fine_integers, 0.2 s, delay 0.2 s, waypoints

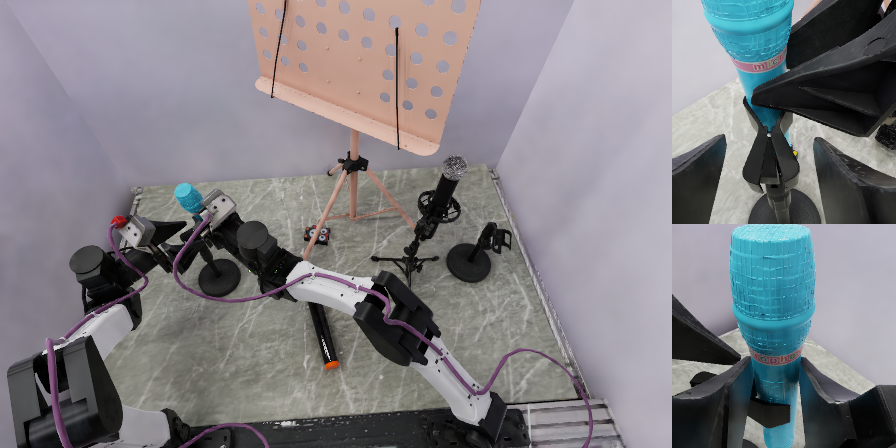R 427 247 259, 67 72 16, 71 -69 13, 33. L 398 282 227, 71 -70 2, -70 -71 -6, 65. Camera -84 -25 924, 57 -2 -82, -6 -100 -2
42677,24696,25933,-15595,-8077,-19469,3326,39786,28152,22694,17396,-7746,18230,6482

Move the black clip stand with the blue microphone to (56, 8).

42587,24777,26291,-15432,-8022,-19399,0,40748,27492,16894,18610,-6978,17083,6615
